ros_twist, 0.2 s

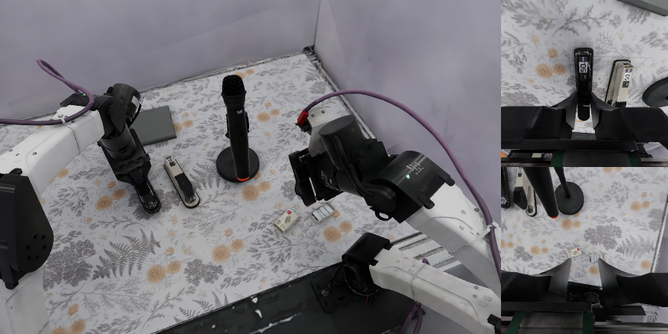R 183 -253 157, 71 12 -69, 16 -99 0, 56. L 387 91 67, 26 4 -96, 19 -98 1, 26. Camera -124 -19 729, 55 -19 -82, -34 -94 -1

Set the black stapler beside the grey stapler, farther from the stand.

right_twist: {linear: {x: -0.002, y: 0.002, z: 0.001}, angular: {x: -0.01, y: 0.02, z: -0.01}}
right_gripper: {position: 0.056}
left_twist: {linear: {x: -0.033, y: 0.014, z: -0.049}, angular: {x: 0.09, y: 0.10, z: 0.00}}
left_gripper: {position: 0.000}
